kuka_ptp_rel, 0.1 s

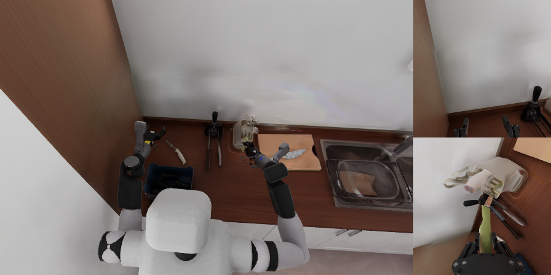R joints 11 41 3 -122 141 3 -69, 497 -223 276, 77 36 -53, -47 -24 -85, 23. L joints -10 9 -1 -116 -9 50 -6, 574 218 280, 96 -14 -24, -15 -99 1, 70. Camera -134 -42 1257, 56 0 -83, 5 -100 3

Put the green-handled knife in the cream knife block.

R: PTP_REL {A1 1.05, A2 -0.12, A3 -1.02, A4 0.48, A5 -0.37, A6 -1.28, A7 -0.34}
R: GRIP(0.0)
